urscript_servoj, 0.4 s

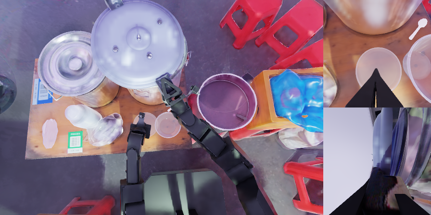R joints -49 -4 40 -79 -117 -14 -17, 615 111 398, 85 46 25, 22 14 -97, 29. L joints 19 -13 -5 85 17 -11 -68, 516 226 52, 55 -15 -82, -27 -96 0, 0. Camera 358 131 1068, 23 -1 -97, -8 -100 -1
servoj([-0.8599, -0.0639, 0.7009, -1.3748, -2.0464, -0.2386, -0.2906]) # right
rq_move(181) # right
servoj([0.3361, -0.2298, -0.0879, 1.4748, 0.2991, -0.1982, -1.1908]) # left
rq_move(255) # left

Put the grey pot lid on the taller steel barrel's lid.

servoj([-0.9001, -0.0743, 0.6678, -1.4120, -2.1010, -0.3539, -0.3223]) # right
rq_move(255) # right
